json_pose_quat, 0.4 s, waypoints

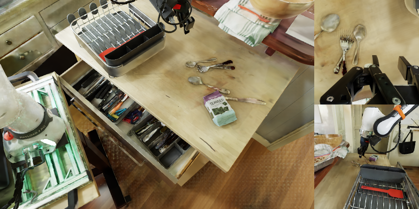R 659 89 188, 21 -5 -98, 5 100 -4, 35. Camera 242 -433 778, 22 40 -89, 88 -48 1
{"arm": {"position": [0.659, 0.089, 0.188], "rotation": [0.104, 0.022, 0.994, -0.021], "gripper": 0.035}}

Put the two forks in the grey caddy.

{"arm": {"position": [0.757, -0.032, 0.093], "rotation": [0.197, 0.147, 0.969, -0.032], "gripper": 0.034}}
